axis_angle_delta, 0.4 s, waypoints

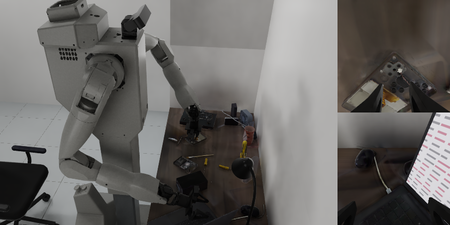R 452 -246 115, 94 -1 -35, -1 -100 0, 89. L 373 375 35, 0 0 -100, -99 12 0, 32. Base. Camera 376 -1240 1334, -8 82 -56, 100 10 0

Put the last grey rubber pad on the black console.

right position: 0.0 0.0 0.0
left position: -0.2 -0.2 -0.7; rotation: 0.29 0.21 0.93 2.1; gripper: 3.2
base: 0.0 0.0 0.0
